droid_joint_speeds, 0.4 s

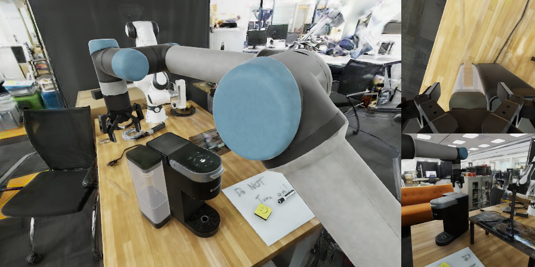R joints -172 -41 39 -88 -90 0, 786 250 351, 0 0 -100, 15 -99 0, 85. Camera 156 415 682, 68 -54 -49, -63 -77 -3

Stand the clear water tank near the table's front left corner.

[0.01, 0.04, 0.43, -0.47, 0.00, 0.01, 0.00]
